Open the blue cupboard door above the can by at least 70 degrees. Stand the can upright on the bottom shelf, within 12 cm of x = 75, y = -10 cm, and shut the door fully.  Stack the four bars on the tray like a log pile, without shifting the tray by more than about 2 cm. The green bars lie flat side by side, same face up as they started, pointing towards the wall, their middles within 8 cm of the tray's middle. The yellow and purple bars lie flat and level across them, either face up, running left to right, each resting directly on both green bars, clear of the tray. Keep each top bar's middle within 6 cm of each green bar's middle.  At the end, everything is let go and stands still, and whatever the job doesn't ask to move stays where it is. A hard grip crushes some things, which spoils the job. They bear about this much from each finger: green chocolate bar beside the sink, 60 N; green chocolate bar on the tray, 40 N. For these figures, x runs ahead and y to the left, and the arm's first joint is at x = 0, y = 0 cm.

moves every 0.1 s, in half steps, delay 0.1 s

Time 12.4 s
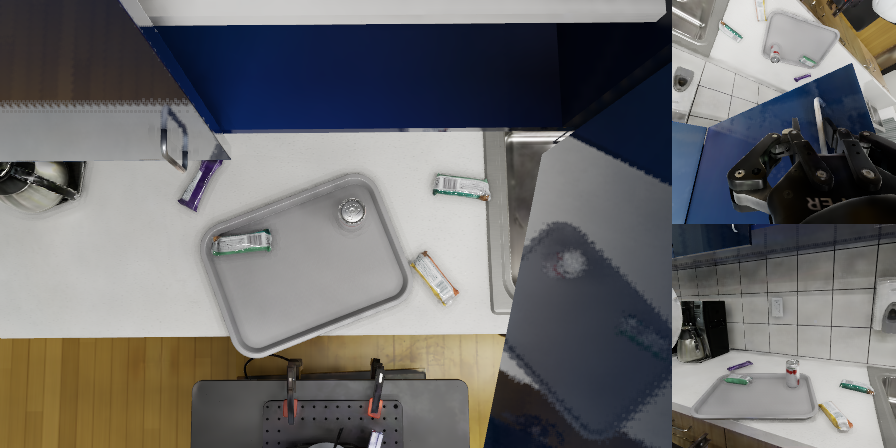C583 R562689211455571554423500436040e536720108

R463506380496530498540
R414514362493546496535
R361528365489564495526
R328544378485576495518
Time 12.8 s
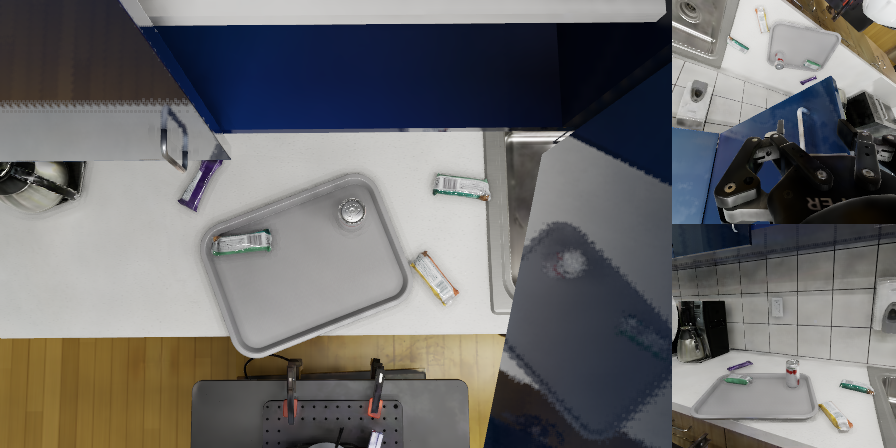C583 R561687198463573558415499447074e527722103

R318566431487586496509
R319582483490592497500
R338596550496588500500
R358606595498584504500
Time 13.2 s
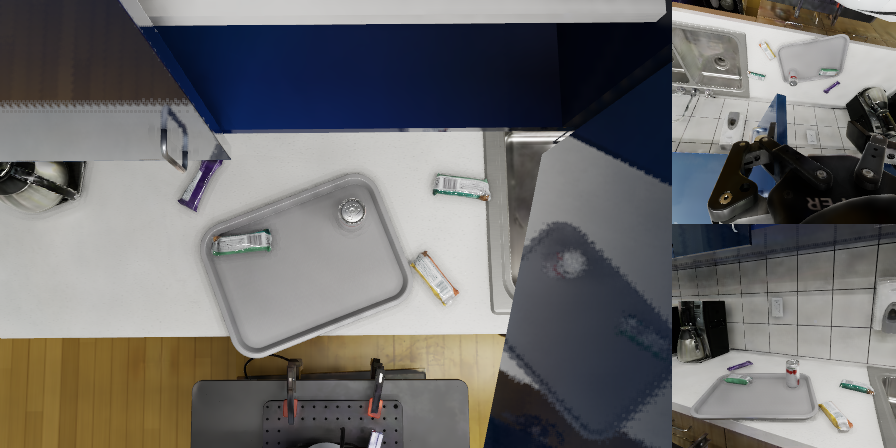C583 R539692188492580560401501486088e498729092

R383608625500576504500
R400606640502570505500
R414604643505566504500
R422604642505564504500
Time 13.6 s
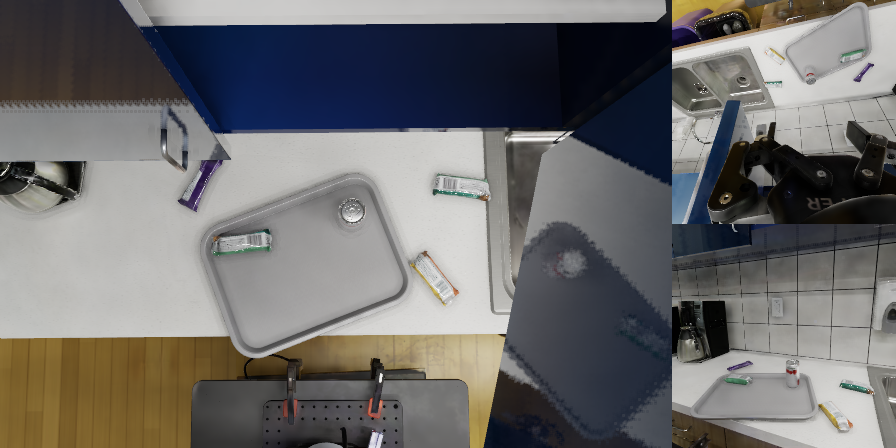C583 R523704207513582556402501521088e476732093

R430606637505562503500
R438610636504560502500
R446616634504558502500
R451622632504558502500
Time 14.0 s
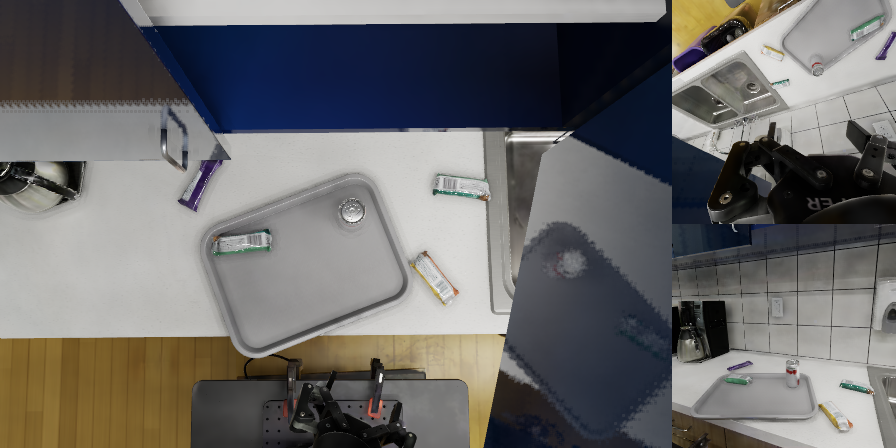C583 R512717229527582551411501546088e464730100

R458628626506554501500e409484576
R464634623507552499500
R475642615507548499500
R482646609508544497500
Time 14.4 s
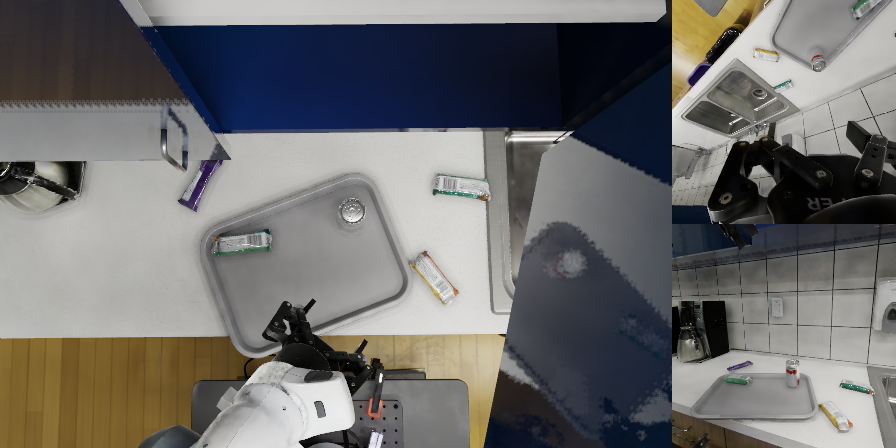C583 R504735250538581544423502563088e454724110

R488654601509540495500
R493658597509536495500
R502664588509532495500
R509668582512528495500
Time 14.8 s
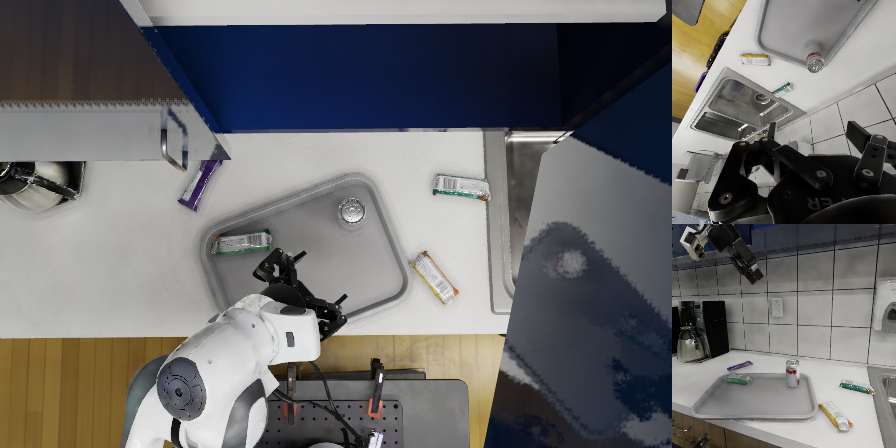C583 R499756267546579540432502574088e447719123

R517672575512524495500e458482604
R523676567512522493500e460484614
R528680561511518492500
R533684556511516492500
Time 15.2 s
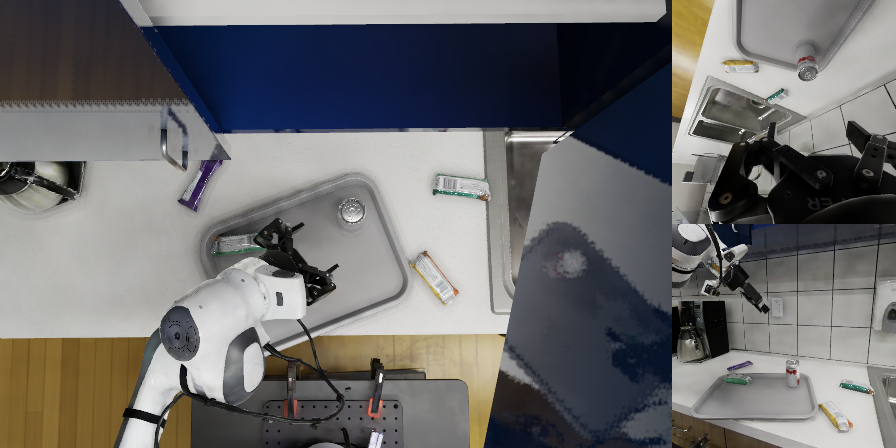C583 R497779280551576540437502577088e442715139

R539684552511514492500
R543682548511514492500
R545660540509514491500
R544640533508514493500
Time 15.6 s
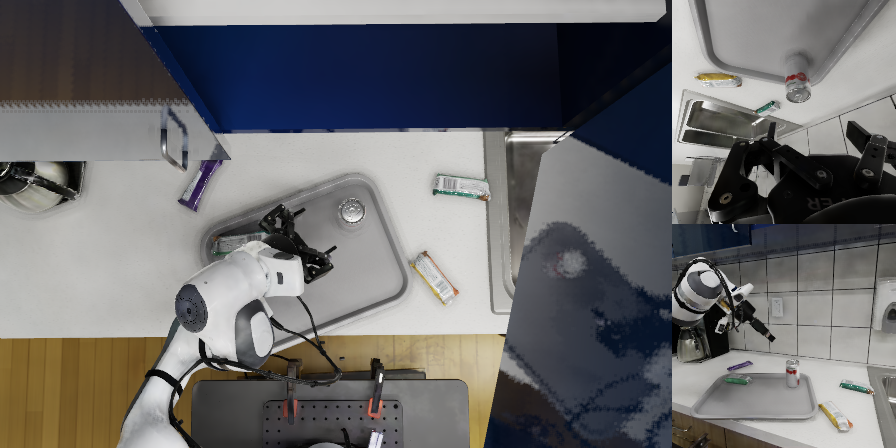C583 R497805290553573543437501578088e437714158

R543604521506514492500
R544576510505514494500
R548548497504514491500
R550532489504514491500
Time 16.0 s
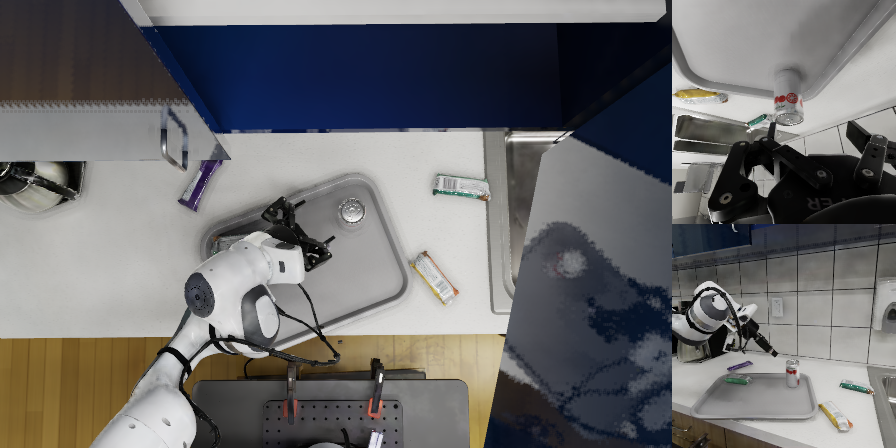C583 R496818296553572544437499578088e434718171

R551526483503514490500
R553524479503514490500
R555524478503514490500
R555524478503516490500
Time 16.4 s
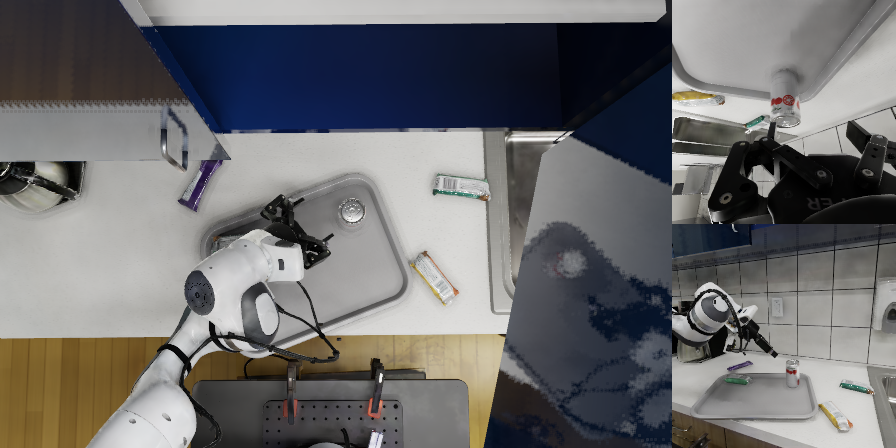C583 R496819297553573544437498578088e434719172

R553520479502514487500
R542512483502510487500
R528504489501504489500
R513498495501502494500
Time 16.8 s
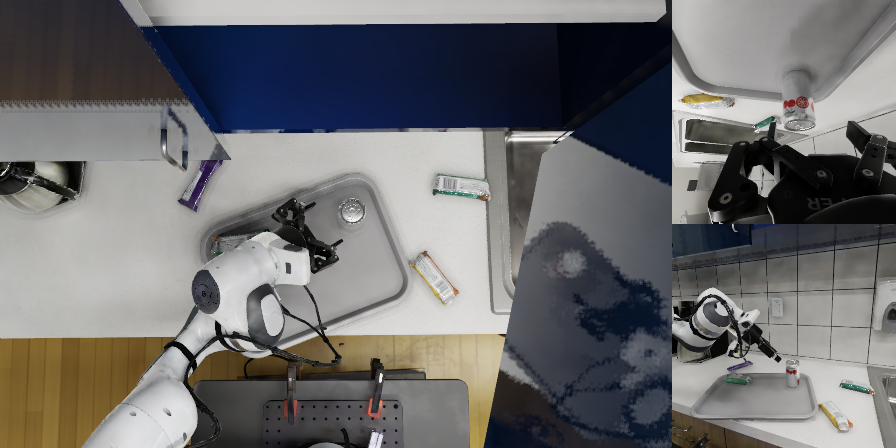C583 R502822294557571542442499581088e432722174

R503496499
R496496500
R492498498
R489498499
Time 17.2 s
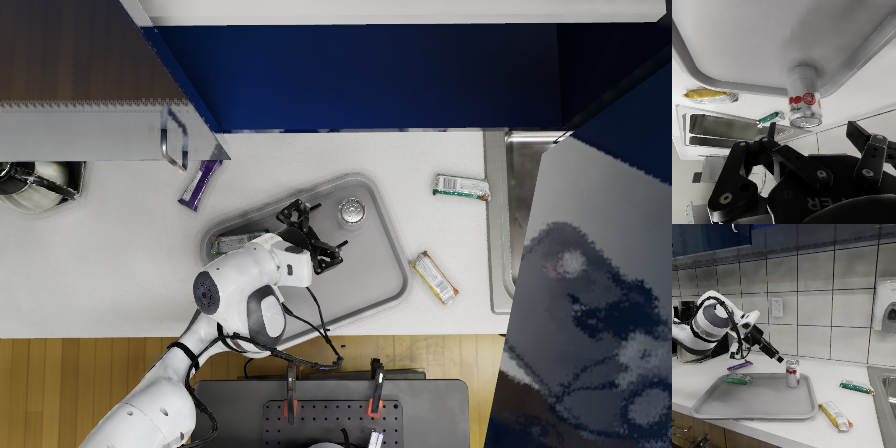C583 R504822294560568542443501582088e430725173

R492498498
R492498498
R496498498
hold
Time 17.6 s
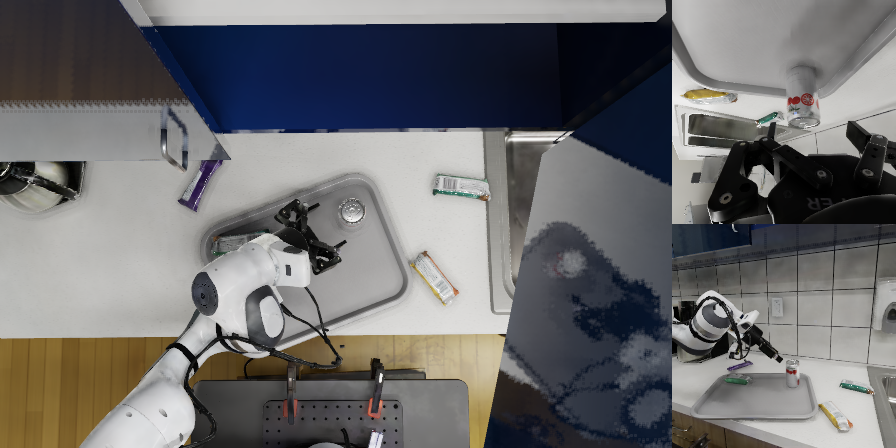C583 R503822294560568542442500582088e430725173

hold
hold
R499502497
hold
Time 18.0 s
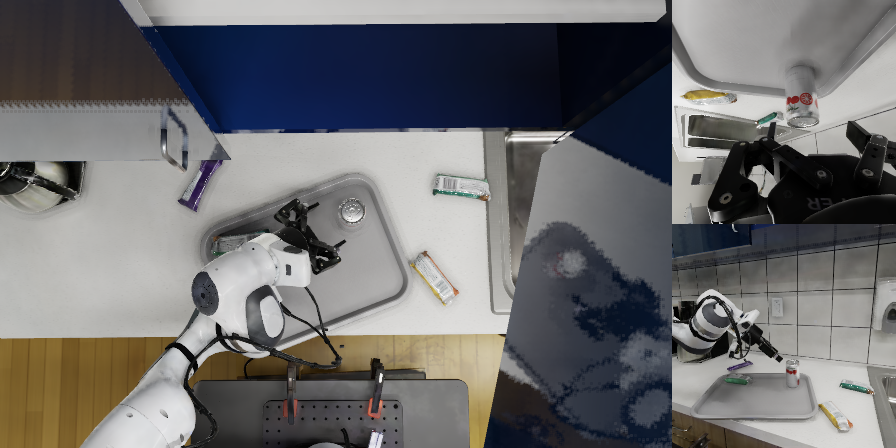C583 R503822294559569542442500582088e430724173

hold
hold
hold
hold
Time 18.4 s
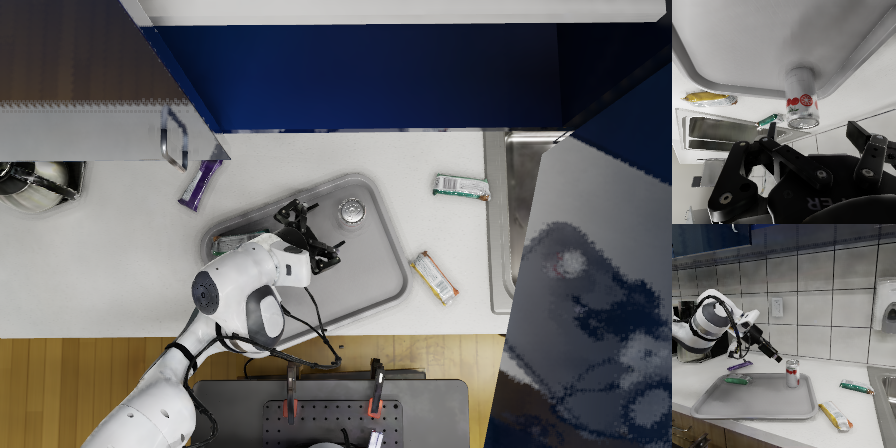C583 R502822294559570541443499582088e431724173

R513514506
R523528516
R543552530
R556572545
R559578556
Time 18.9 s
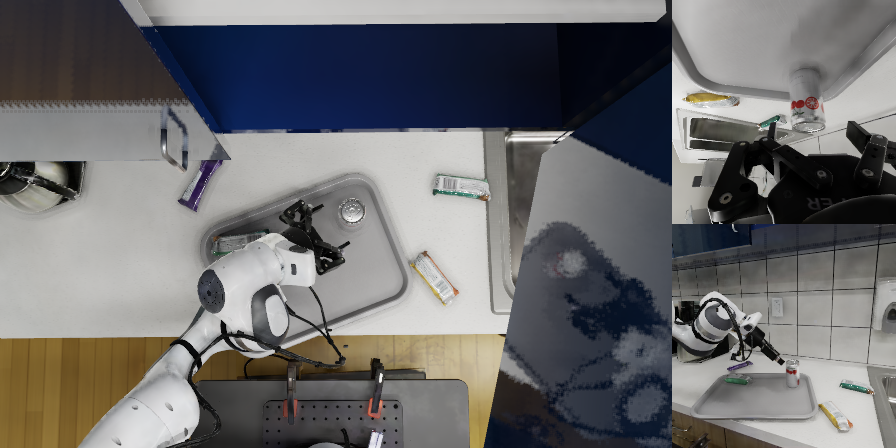C583 R506825294559570540443501582088e431724178

R558578559
R541560553
R527546545
R511530532502496496500
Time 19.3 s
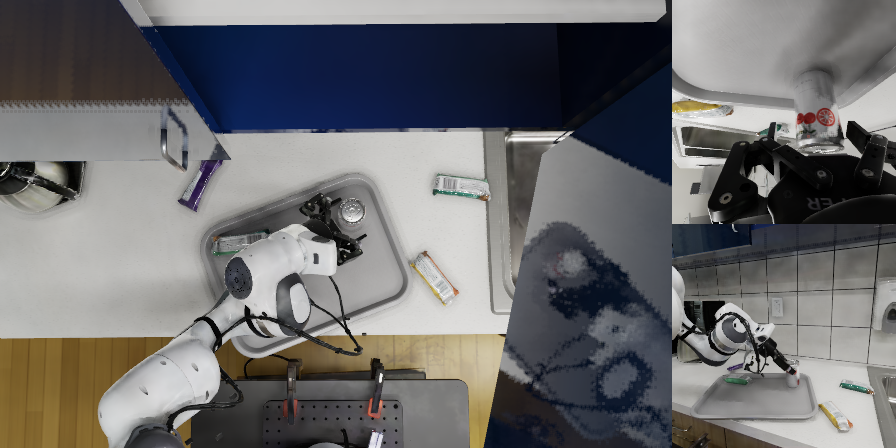C583 R514835299558571539444500583088e434727192

R501520525503494495500
R499514520503494495500
R500512518503496495500
R504512515503496495500
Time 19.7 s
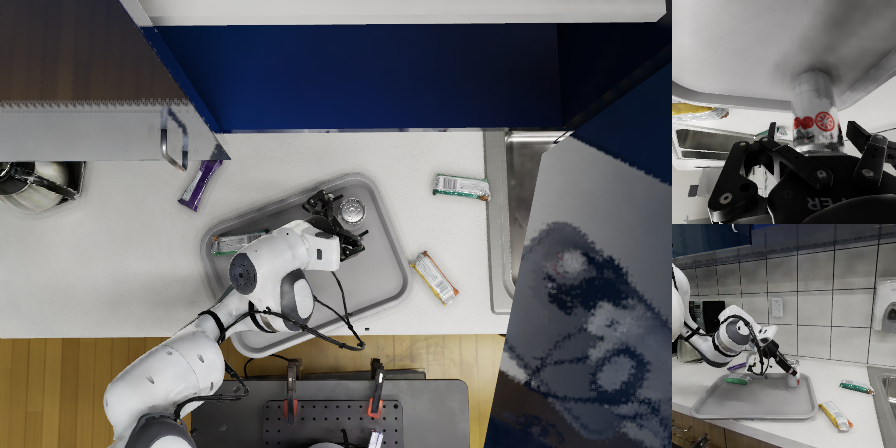C583 R515836301558571540443500582088e435728195

R504512515503496495500
R505512513503498495500
R505508512
R503504508
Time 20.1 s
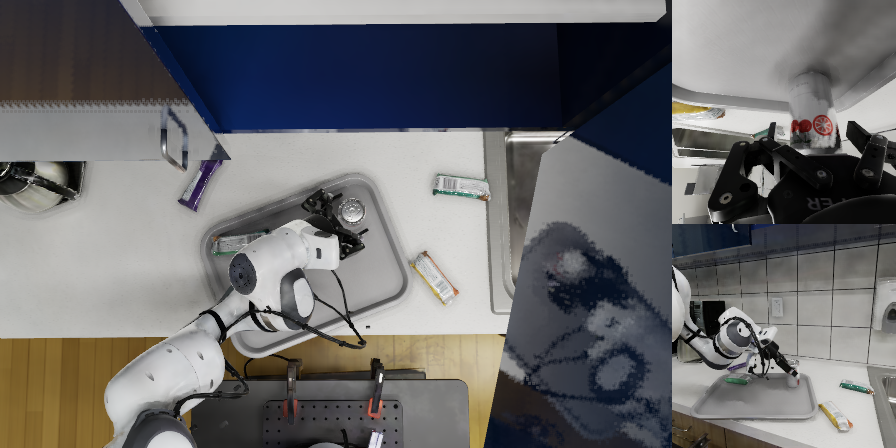C583 R515838302558570541442501581088e435729196

R500500504
hold
hold
R497498496
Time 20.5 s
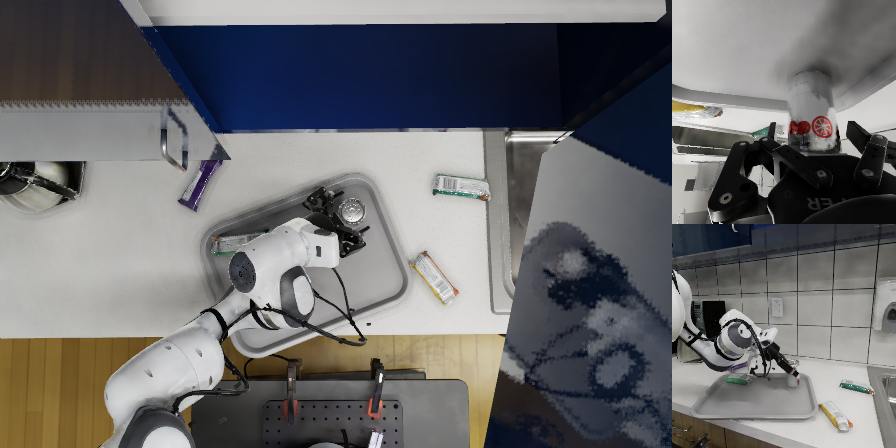C583 R516838303559569541442501581088e434731197

R497498496
R497498496
R497498496
R497498496
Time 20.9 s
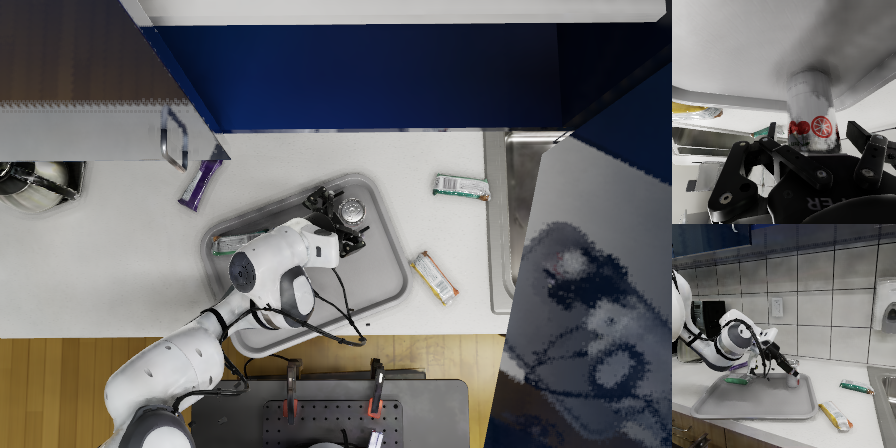C583 R516838303559569541442500582088e434731197

R497498496
R497500496
R497500496499498502460
R497498496499498502460
R497500496499500502460
R500500496499500502460
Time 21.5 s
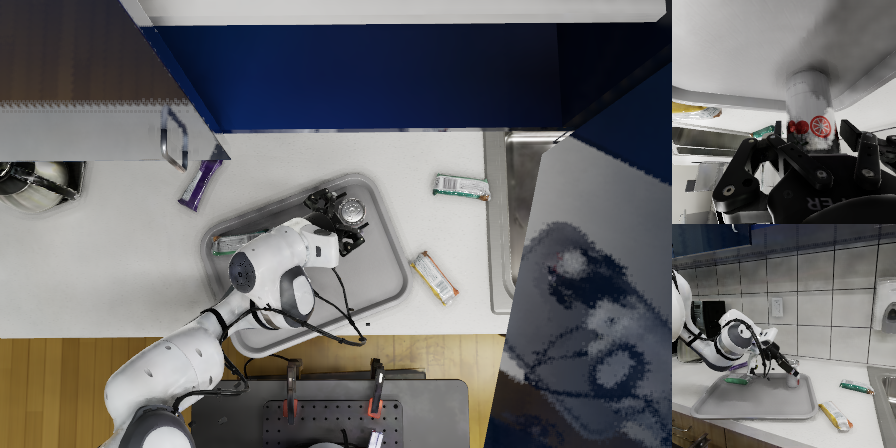C583 R515838303559569542442500581071e434731197

R501500494499500502460
R500500496499500502460
R502500496500500500460
R502500496500500500460
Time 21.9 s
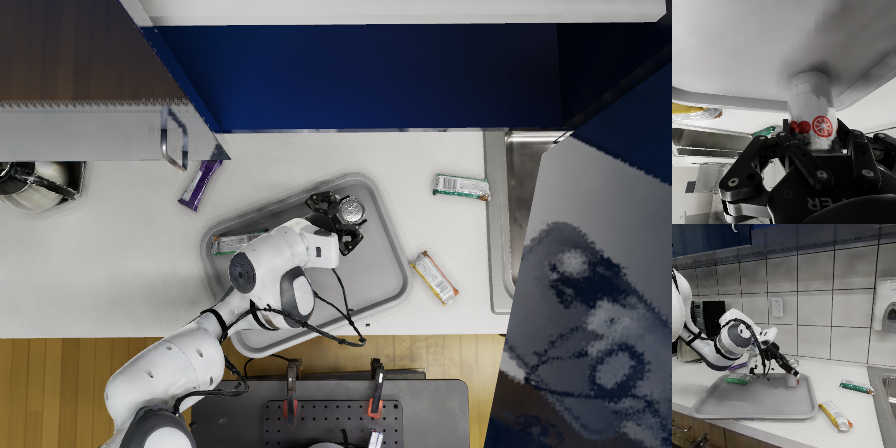C583 R515838303559569542442500582058e434731197

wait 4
R500480500
R500458500
R499414497498498499490
R499376497
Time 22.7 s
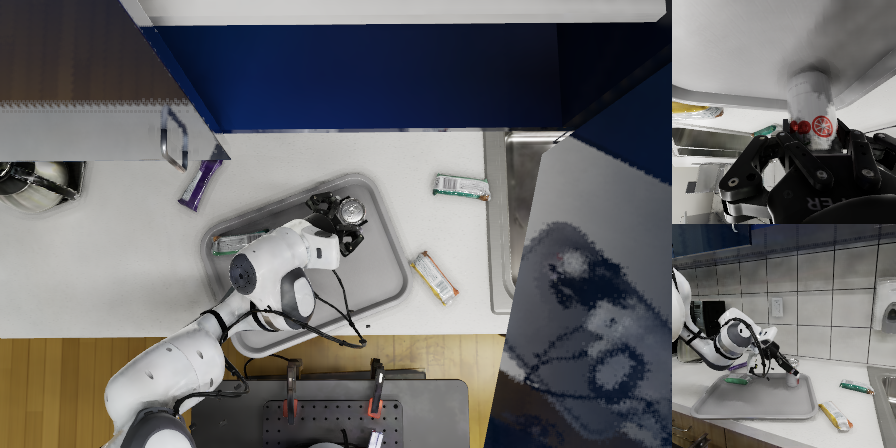C583 R515836303559569542442499582058e434729195

R495342487497492501490
R491324478496488503490
R489320463496482505490
R486324455495478506490
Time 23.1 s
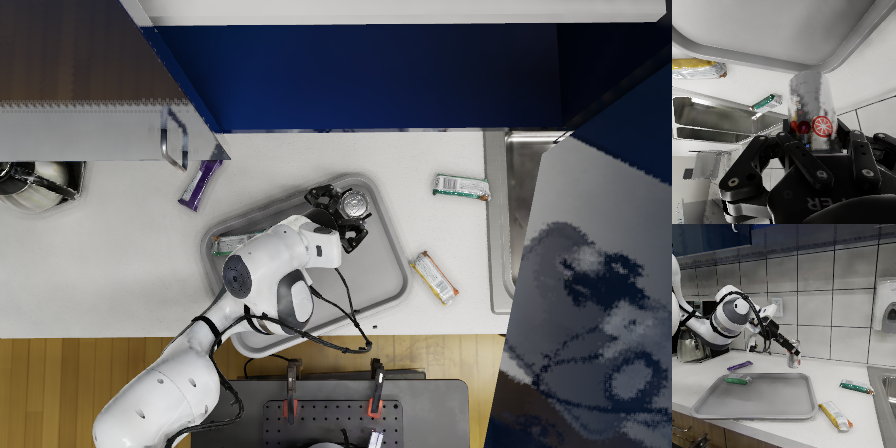C583 R516813303559567545439500579058e436720183

R484326455495476506490
R484326456495474506490
R482322464496472503490
R484314470499470502490
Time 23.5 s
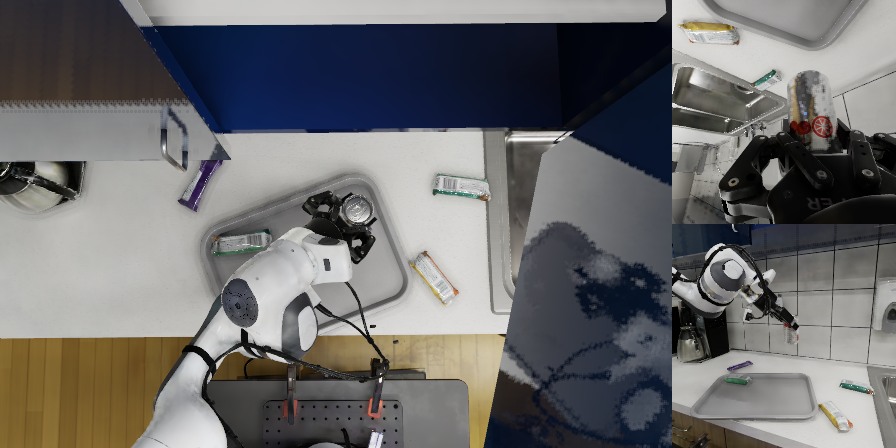C583 R516787296552569550431500572058e444707163

R483306476500468500490
R485296477503468499490
R485286481504468497490
R482274482504466495490
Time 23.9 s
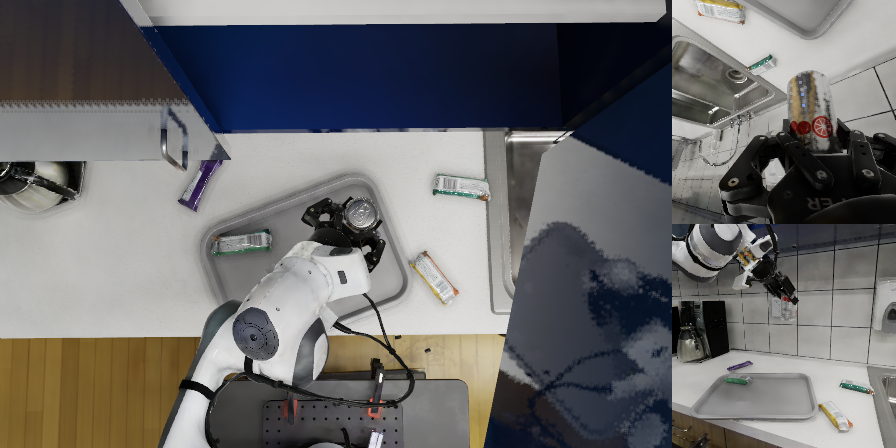C583 R516765291542571556420500561058e454701146

R481266484504464495490
R479262483506462496490
R480262486506462496490e566490443
R480262486505460498490e571484459
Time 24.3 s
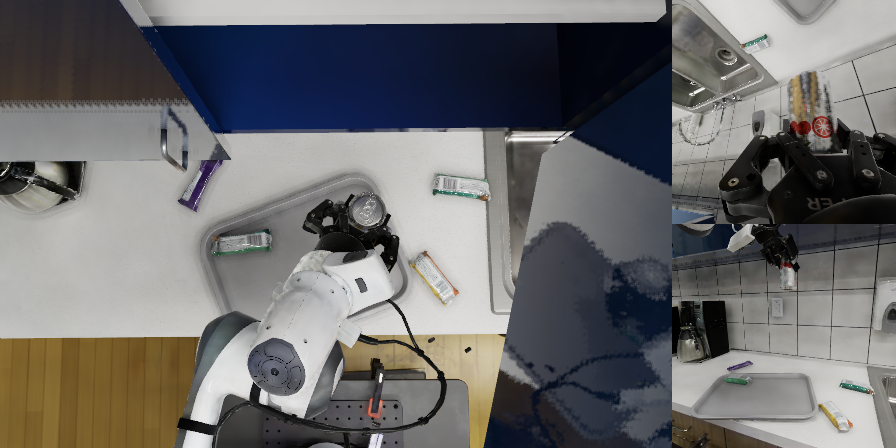C583 R516738289533571562411500546058e462700136

R481262489505458498490
R481262493504454500490
R485262499504454500490
R486262502504452502490
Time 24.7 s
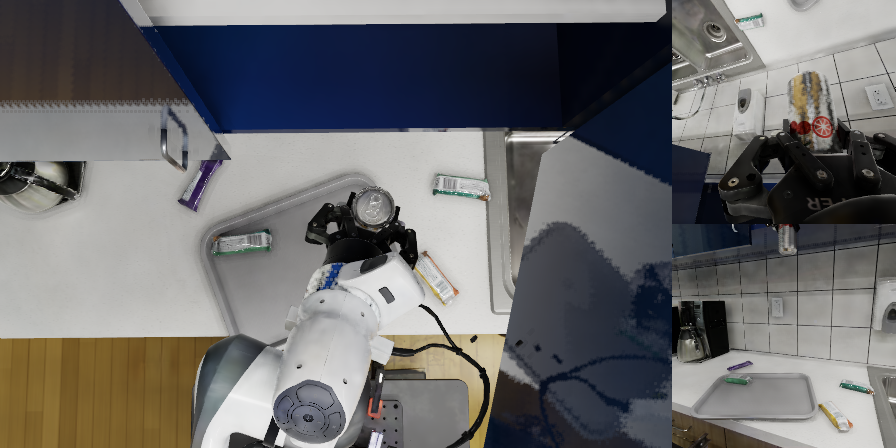C583 R516711286521571567404501529058e472697132

R484278505505454503490
R481292506505456503490
R477328506507464504490
R474356503507470504490
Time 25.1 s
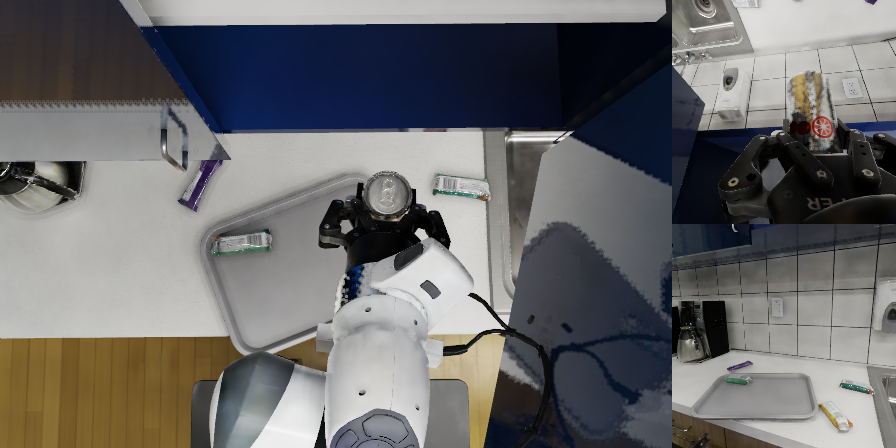C583 R518687287508571569401502510058e482693136

R471390499507478504490
R472414493507484504490
R470426488507490504490
R470432483508492502490
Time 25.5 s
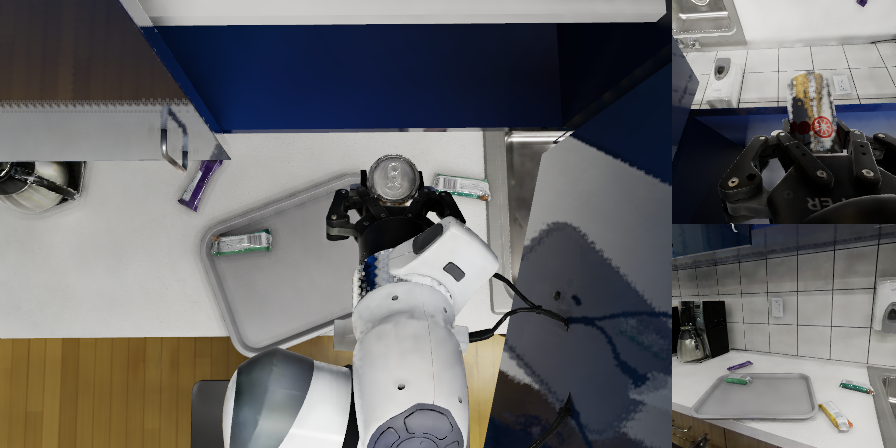C583 R518679289503572569400501503058e486690142

R471434481508492502490
R472434480508492502490
R476442481508494502490
R486458484506496501490
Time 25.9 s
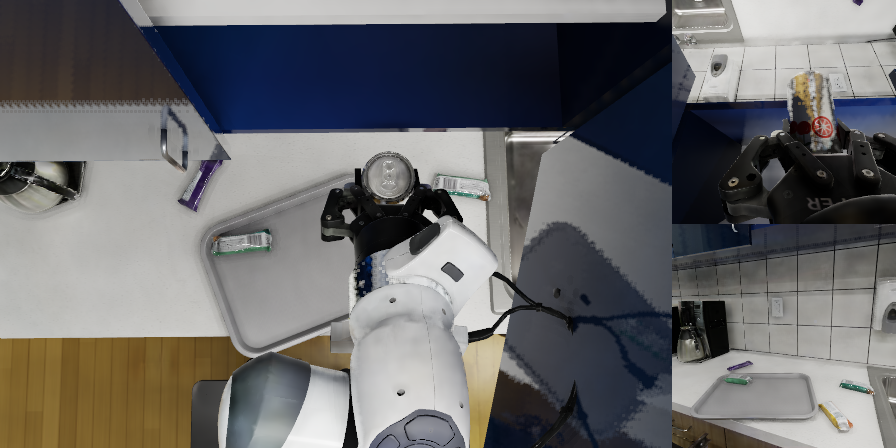C583 R516675289501571570400501501058e487690142

R494480490
R498496495
R501506498
R500508500
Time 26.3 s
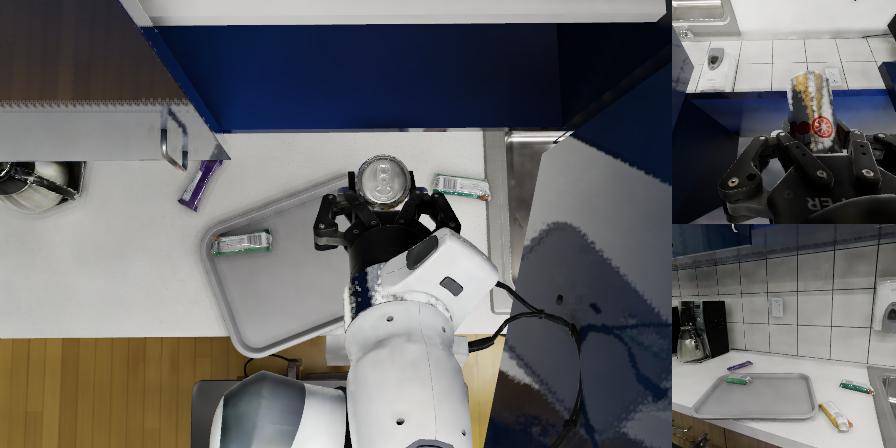C583 R514670287500569572400500499058e487690142

R502508501
R502508501
R502506501
R500506500
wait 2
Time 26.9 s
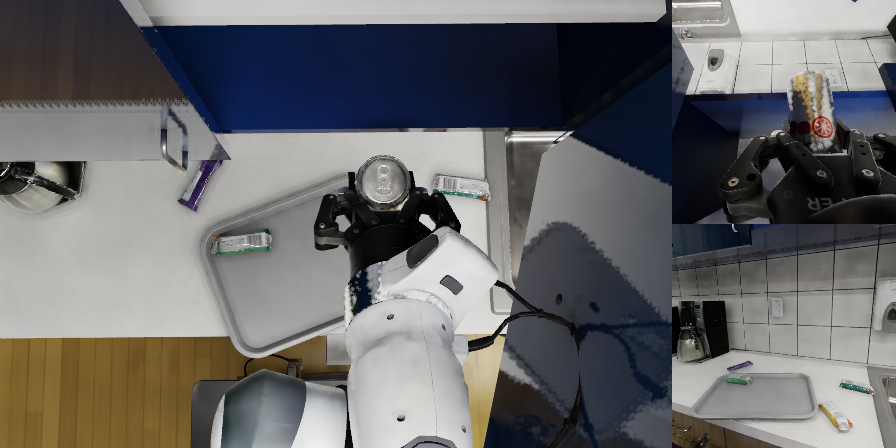C583 R515671287499570572400500499058e487690142

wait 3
R501498516
R501498534
R501500574
R501502612
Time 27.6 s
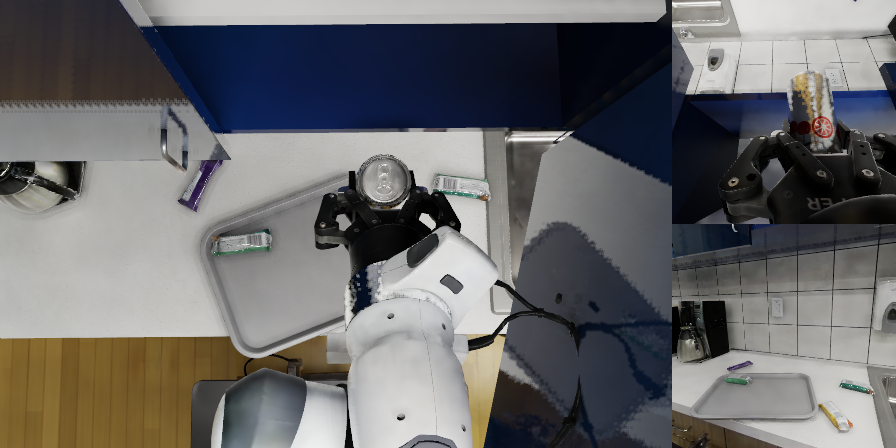C583 R515671288500569572400500499058e487690143

R502500655
R506496683
R511492695
R515490697
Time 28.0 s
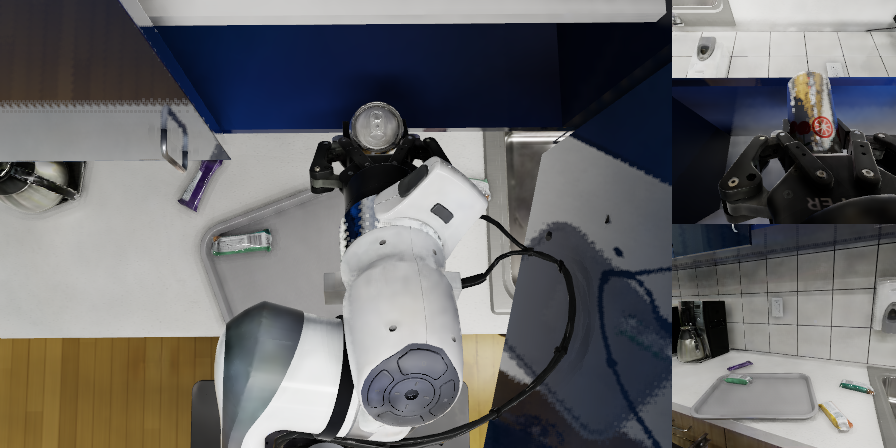C583 R513674305498569572400501497058e491687154

R516498662
R518508627501506503490
R517510579501506503490
R512508544501506503490
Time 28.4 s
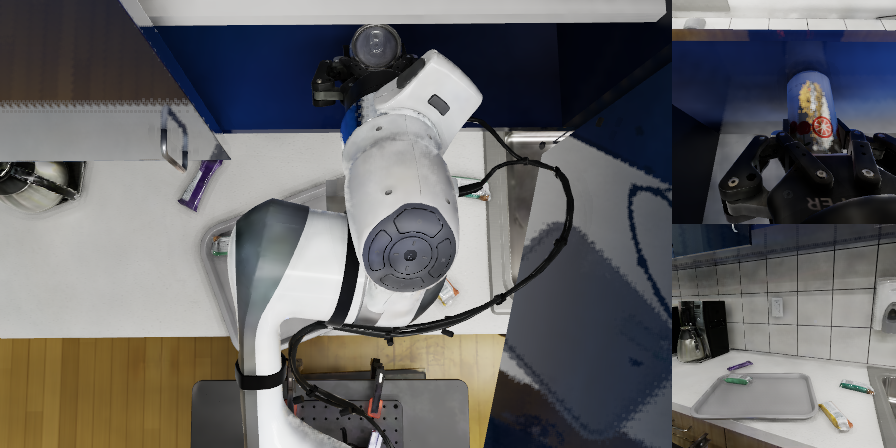C583 R514677327498570572400501497058e497687173

R508504520
R505504512497506501490
R505504512497506501490
R505504512497506501490
R505504512497506501490
R505504512497506501490
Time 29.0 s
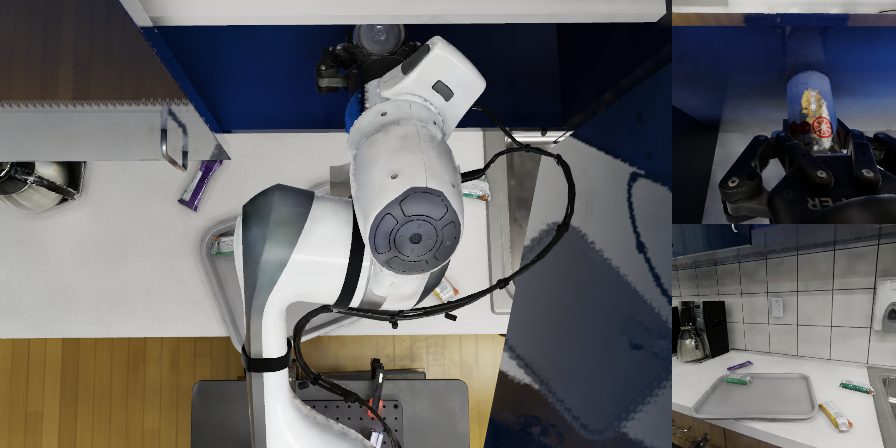C583 R514677329498569572400500497058e499687176

R505504512
R505504509
R505504507
R503504504
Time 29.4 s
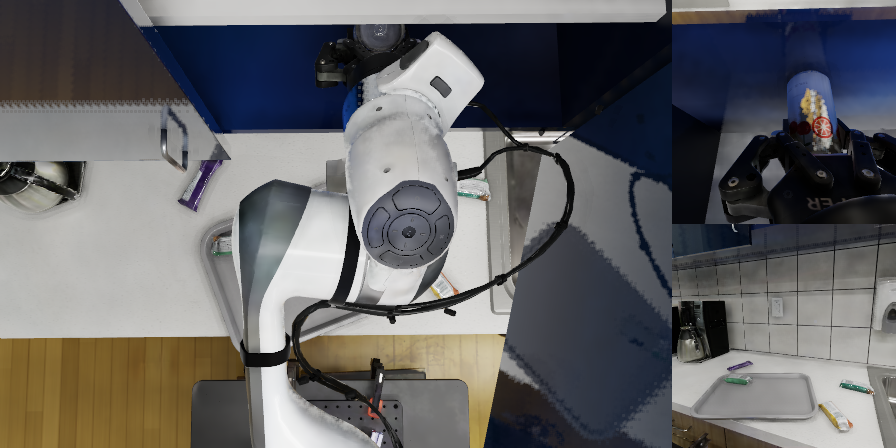C583 R515677330499569572400500499058e499688177

R503504499
R499504497
R500504496
R500504496
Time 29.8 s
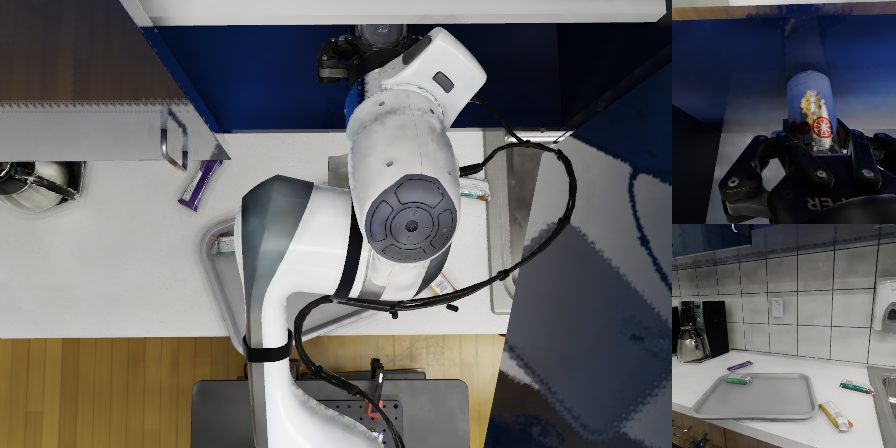C583 R515677331499569572400500500058e499688178

R500504496
R500504496
R500504496
R500504496
R500504496
R500504496498500499519
R500504496498500499519
R500504496500500500519
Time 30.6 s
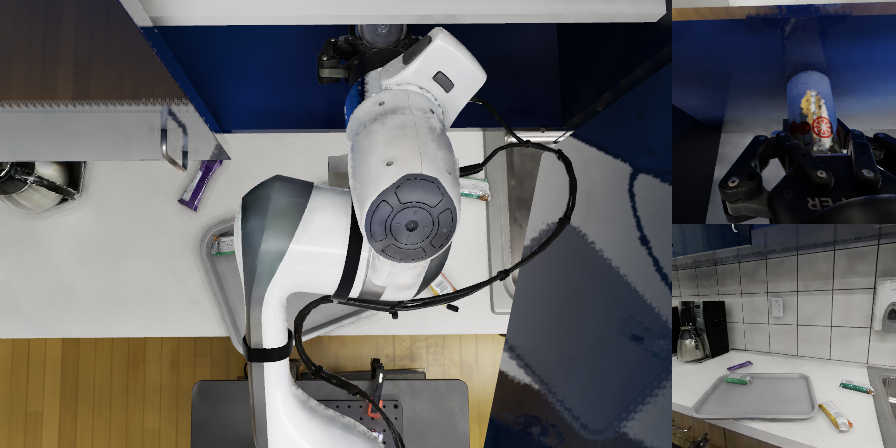C583 R515678331499570572400500499061e499688178

R500496500503500499512
R499494502
R499494502
R499494502
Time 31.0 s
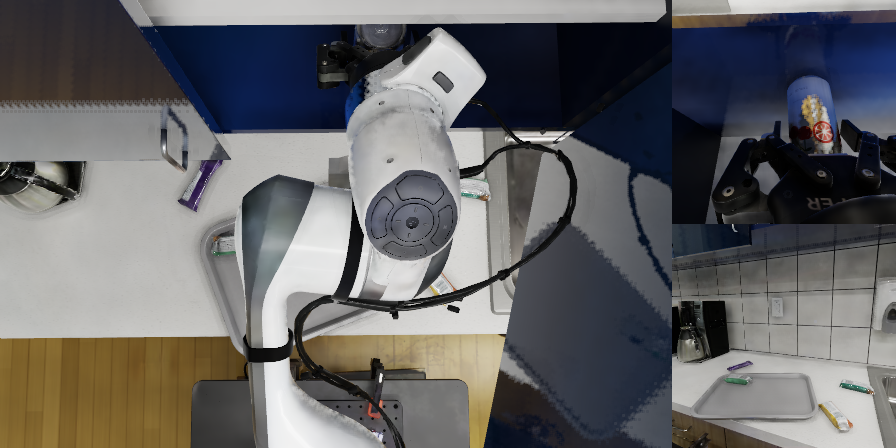C583 R515679330499571571400500499076e499688178

R499494502
R497494501
hold
hold
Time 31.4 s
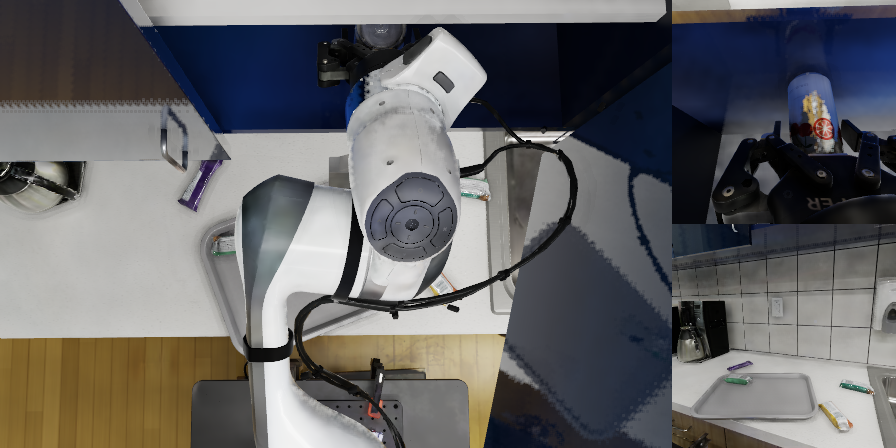C583 R515678331500570572400500500076e499688178

hold
R499494479
R499488462
R499474424
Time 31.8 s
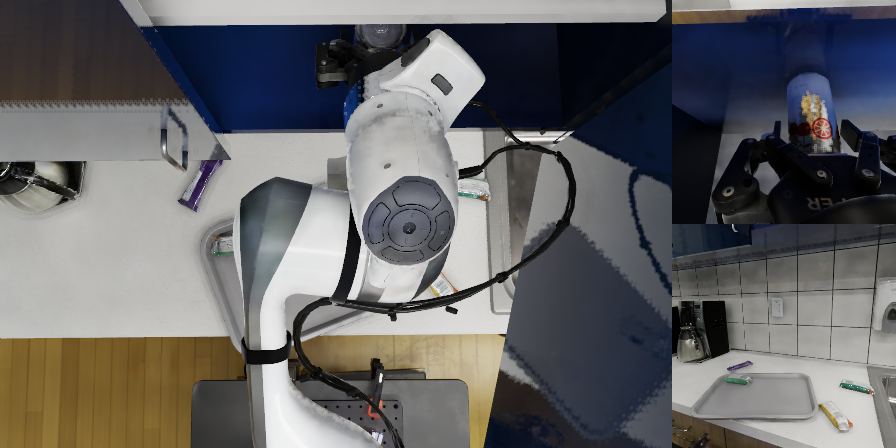C583 R515677330500569572400500500076e499688176

R502466392
R502460354
R502462327
R499468312
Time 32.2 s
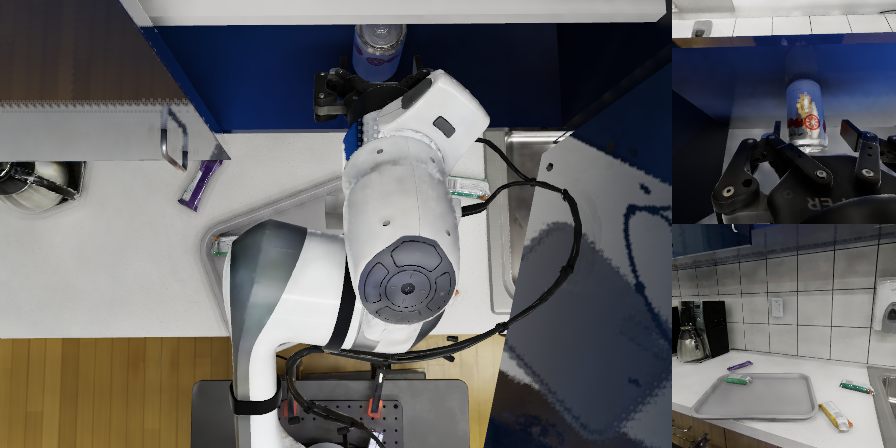C583 R515671317501568573400501500076e495687166

R497476307
R495484306
R496488309
R494490312
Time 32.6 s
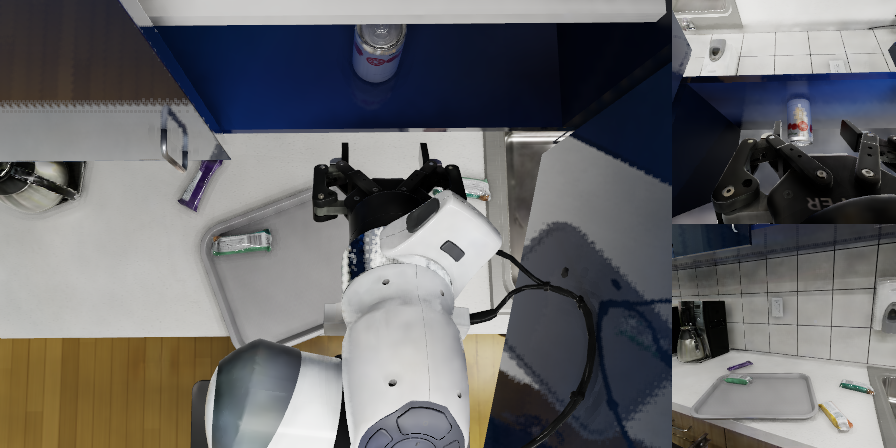C583 R515665291502569573400502501076e488689147

R493490314498496504500
R491488322498494504500e483548389
R491488327498494504500e491548400
R490488352498494504500
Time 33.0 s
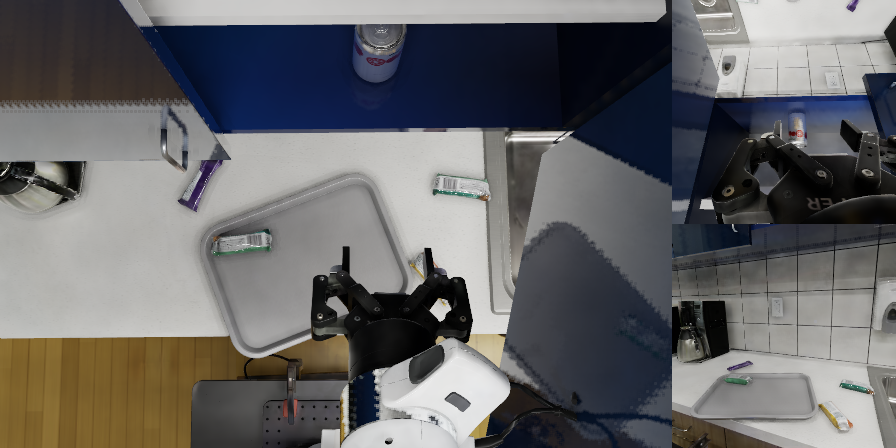C583 R515661263503569572400502502076e482695130

R495492375498494504500
R498496412
R502500441496496500500
R504502469496496500500
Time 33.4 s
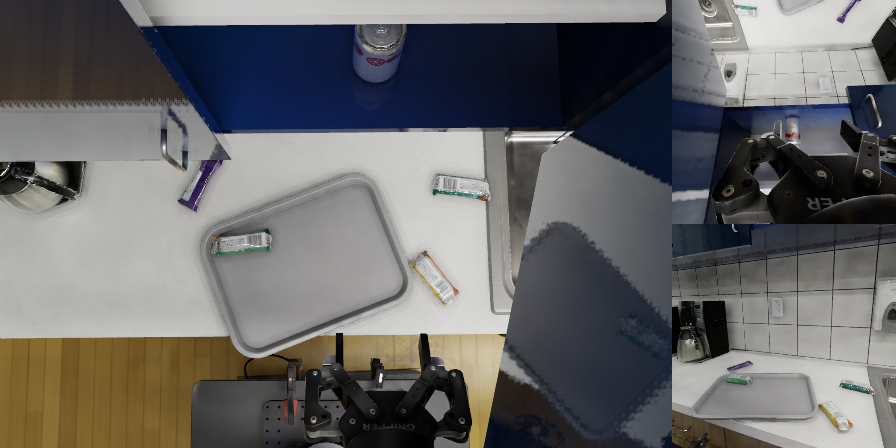C583 R513659245501568573400500501076e481701120

R506504487496496500500
R507504495496496500500
R508502497496496500500
R508500497496496500500
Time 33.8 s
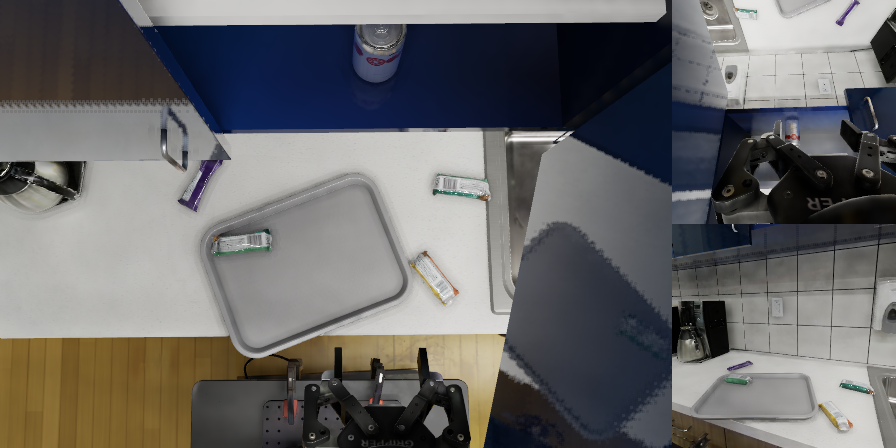C583 R513660242501568573400500501076e480702118

R506498496
R506498496
R504494500
R502492501
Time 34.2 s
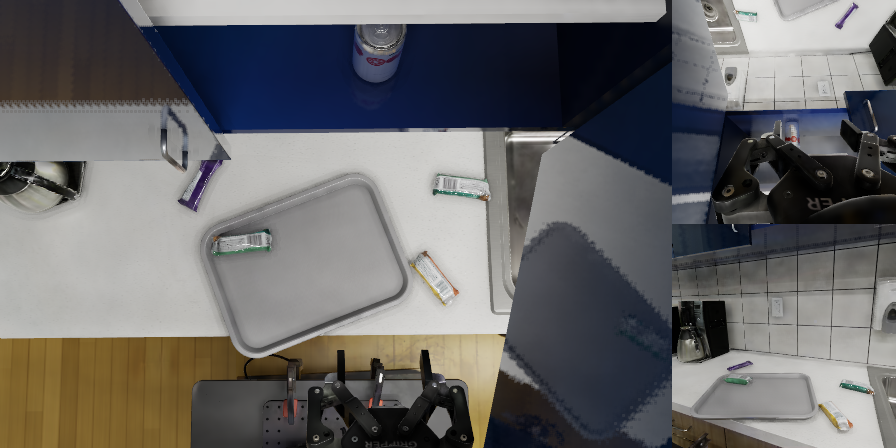C583 R514661242500569572400500500076e481702118

R501492503
R500492504
R501494503
R501498503
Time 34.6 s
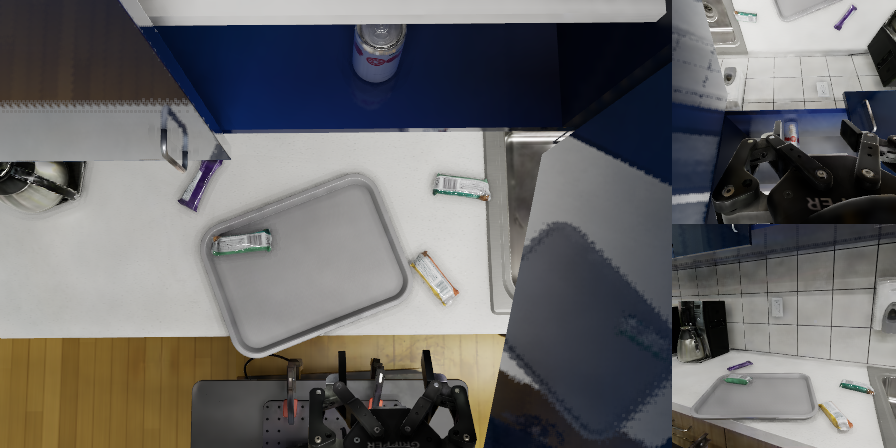C583 R514660242499569572400500499076e482701119

hold
hold
hold
hold
R503500479500498500460
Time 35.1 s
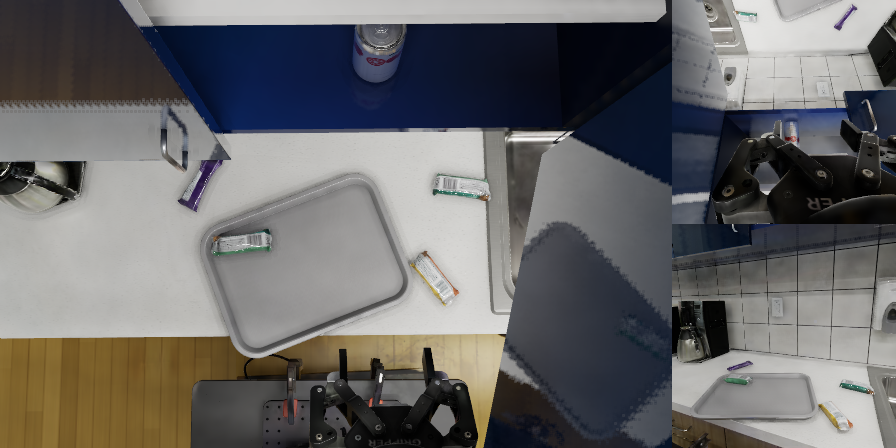C583 R514659242499570572400500499076e482701119

R506502461500498500460
R515502418500494500460
R522502382500492500460
R527502344502488501460
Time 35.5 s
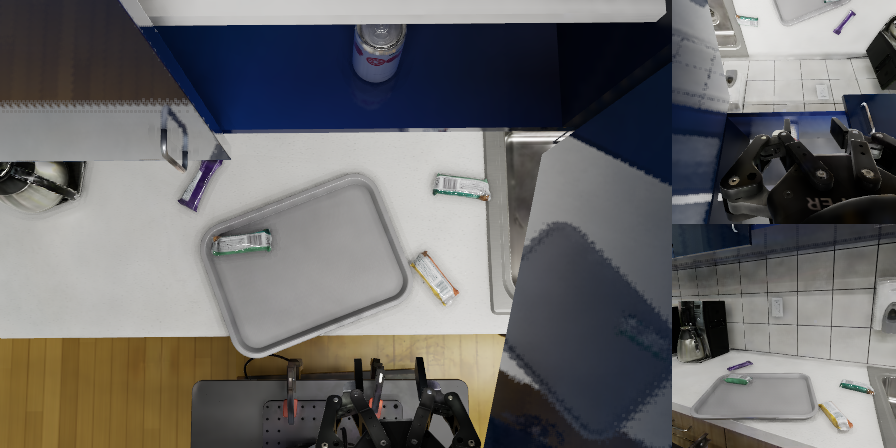C583 R516660237499571571400500498050e482702117

R528502324502486501460
R537504320504484500463
R546504324504482500472
R569506342506480501481e560542445
